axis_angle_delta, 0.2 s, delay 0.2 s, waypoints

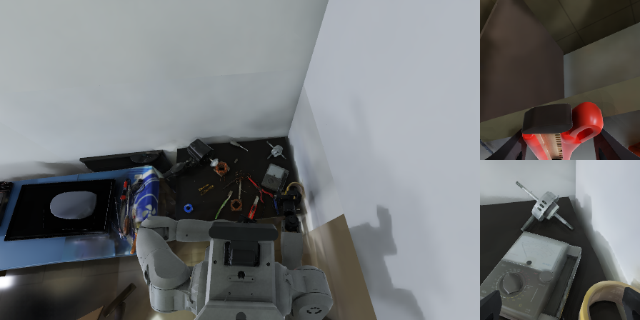R 450 -259 152, 95 -3 -32, -3 -100 0, 89. L 299 -50 14, 43 -16 -89, 37 93 1, 49. Camera 78 16 1362, 41 -1 -91, 2 -100 2

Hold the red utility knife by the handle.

left position: 0.2 -0.2 0.4; rotation: -0.65 0.17 -0.74 0.8; gripper: 5.0
